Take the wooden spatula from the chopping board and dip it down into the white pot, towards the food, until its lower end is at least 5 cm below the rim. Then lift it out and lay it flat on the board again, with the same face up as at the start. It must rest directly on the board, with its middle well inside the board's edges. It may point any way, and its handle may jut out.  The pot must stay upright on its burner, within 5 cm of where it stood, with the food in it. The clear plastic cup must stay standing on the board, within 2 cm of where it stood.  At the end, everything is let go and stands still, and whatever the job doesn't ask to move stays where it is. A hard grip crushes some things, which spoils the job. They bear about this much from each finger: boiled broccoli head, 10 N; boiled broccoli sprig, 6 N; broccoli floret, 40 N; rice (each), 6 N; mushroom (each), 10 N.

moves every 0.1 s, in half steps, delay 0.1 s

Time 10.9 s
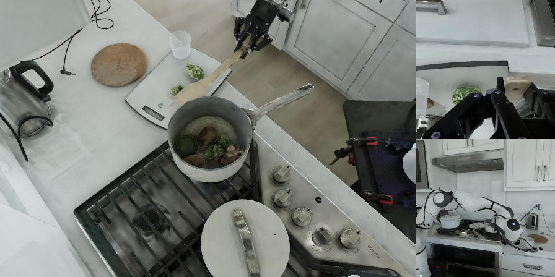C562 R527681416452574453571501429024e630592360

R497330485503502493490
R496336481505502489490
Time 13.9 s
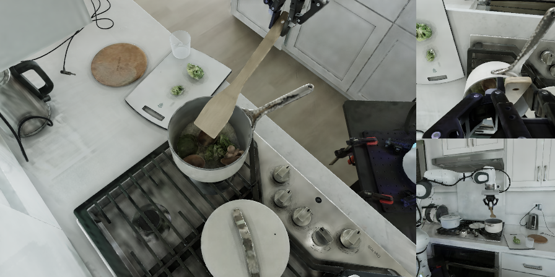C562 R539615369485598486572501430024e661573346

R501488487
R501490487
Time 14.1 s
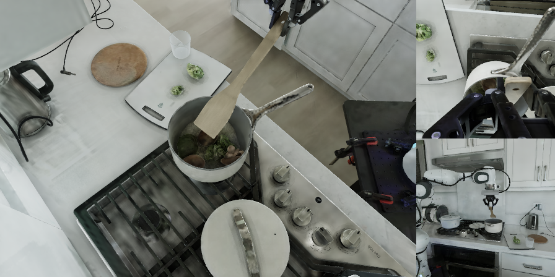C562 R539615369485598486571501430024e662573346

R502492492
R501496497
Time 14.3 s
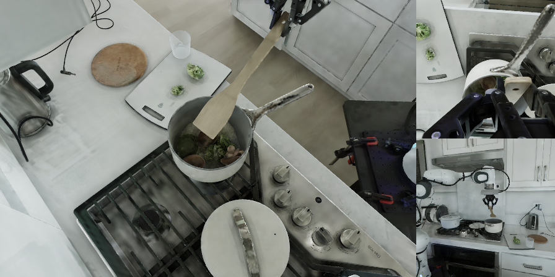C562 R539614368484598486571501429024e662573346

hold
hold
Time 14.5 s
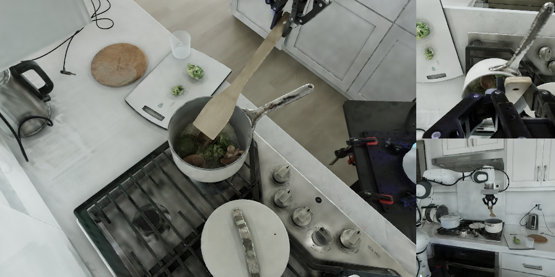C562 R539614367484598485570501429024e662573346

R498500504
R498500504
R498500504
R498500504
hold
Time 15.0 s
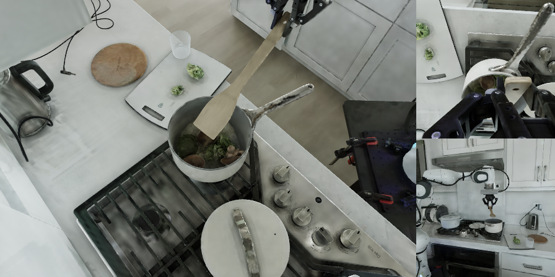C562 R539614367484598485570500429024e662573346

hold
hold
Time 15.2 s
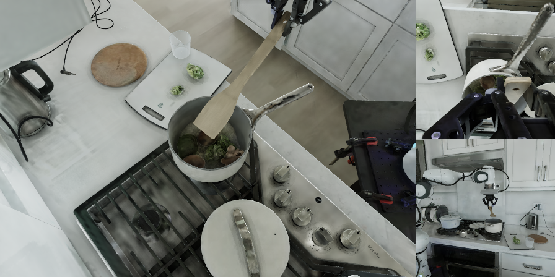C562 R539614368484598485570500429024e662573346

hold
hold
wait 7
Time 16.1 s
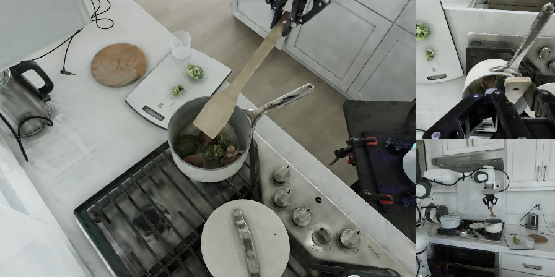C562 R539614368485598486570501429024e662573346

hold
hold
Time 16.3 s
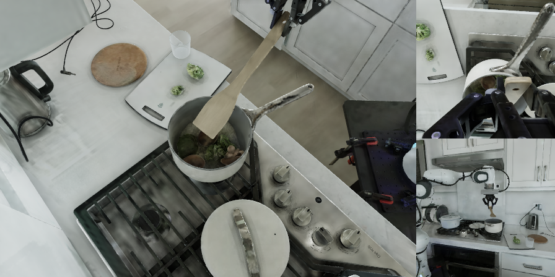C562 R539614368485598486570501429024e662573346

hold
R492506491505500494490
R484510484513500487490
R472520473520500479490
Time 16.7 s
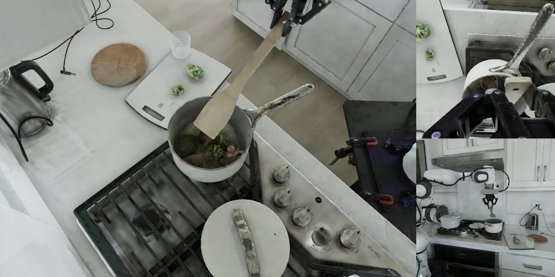C562 R539614367486598486570500429024e661573346

R463528470525500476490
R463524477522502483490
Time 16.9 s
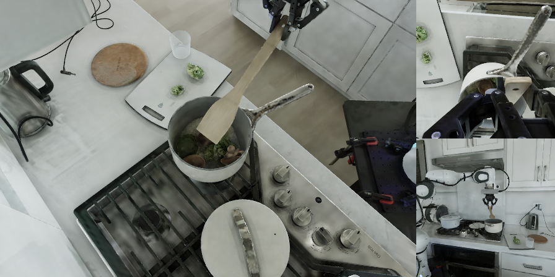C562 R538615365491599490571499430024e657574344

R465524480520504484490
R471520486518506488490
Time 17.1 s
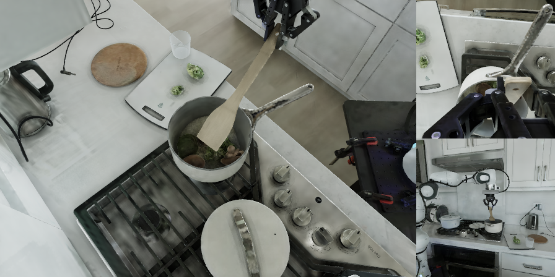C562 R535618363496600495572499431024e651576342

R478514486517506489490
R481510486515506490490
